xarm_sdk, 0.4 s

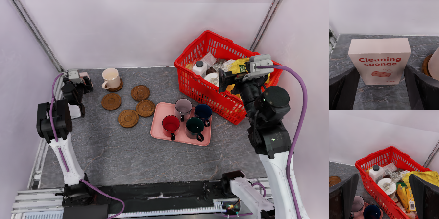R 294 -262 481, 98 14 12, 13 -98 12, 84. L 585 395 91, 99 6 -9, 6 -100 1, 68. Camera -138 -13 967, 51 -3 -86, -5 -100 1
right.set_servo_cartesian([294.3, -261.8, 481.2, 45.9, -80.3, 141.7])
right.set_gripper_position(850)
left.set_servo_cartesian([585.2, 394.7, 90.6, 174.8, -84.6, 8.6])
left.set_gripper_position(689)

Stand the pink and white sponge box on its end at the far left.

right.set_servo_cartesian([294.3, -261.8, 481.2, 45.6, -80.3, 142.1])
left.set_servo_cartesian([585.7, 394.2, 70.0, 177.7, -83.7, 5.7])
left.set_gripper_position(641)
